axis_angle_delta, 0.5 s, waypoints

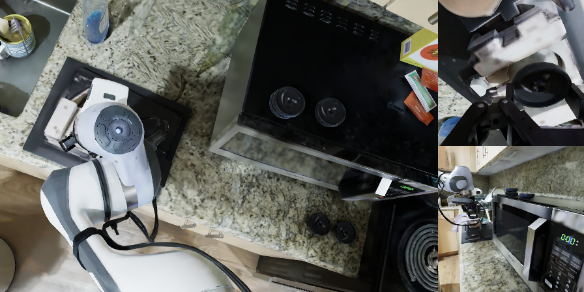R 690 272 111, 27 19 -95, -56 83 0, 60. Camera 452 208 1006, 21 -25 -95, -5 -97 24

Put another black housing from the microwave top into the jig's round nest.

position: 0.4 0.1 -0.6; rotation: -0.62 0.29 -0.73 1.0; gripper: 2.0
